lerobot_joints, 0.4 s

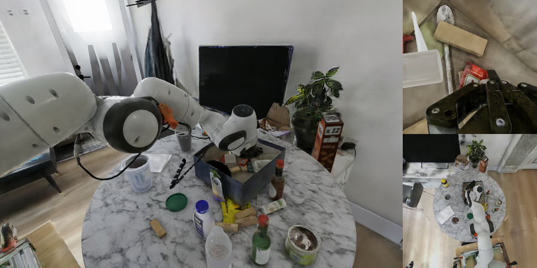R joints -3 76 -7 -53 30 152 123, 852 -92 33, 41 10 -91, 47 -87 12, 0. Camera 158 -406 587, 66 58 -47, 62 -78 -8
{"j1.pos": -3.1, "j2.pos": 75.9, "j3.pos": -6.5, "j4.pos": -53.1, "j5.pos": 29.9, "j6.pos": 152.0, "j7.pos": 122.7, "grip.pos": 0}

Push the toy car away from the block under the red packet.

{"j1.pos": -3.1, "j2.pos": 75.4, "j3.pos": -6.5, "j4.pos": -54.0, "j5.pos": 29.9, "j6.pos": 152.0, "j7.pos": 122.7, "grip.pos": 0}
